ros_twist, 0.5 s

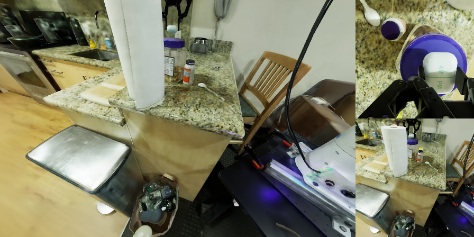R 626 318 213, 0 0 -100, 45 89 0, 45. Camera 96 574 240, 64 -38 -66, -46 -88 6

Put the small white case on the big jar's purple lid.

twist: {linear: {x: 0.017, y: -0.010, z: -0.040}, angular: {x: 0.00, y: 0.00, z: 0.00}}
gripper: {position: 0.005}
